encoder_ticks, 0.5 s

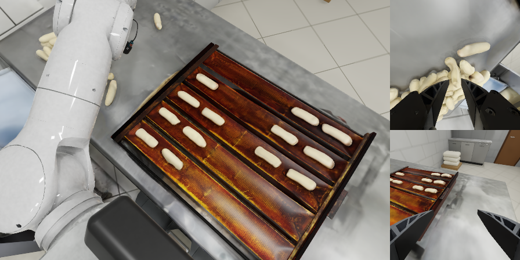R joints 11 56 -6 -129 55 32 47, 259 -418 243, 75 29 -59, 37 -93 1, 89. L joints 161 65 -55 -56 -85 -11 -61, 316 613 96, -39 25 -89, -86 -45 24, 35. Camera 113 -13 787, 29 25 -92, 65 -76 0
2171,2687,1976,584,2672,2412,2585,89,3885,2791,1425,1407,1078,1927,1348,35

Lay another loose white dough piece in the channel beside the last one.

2171,2687,1976,584,2672,2412,2585,89,3887,2787,1424,1407,1080,1928,1350,35
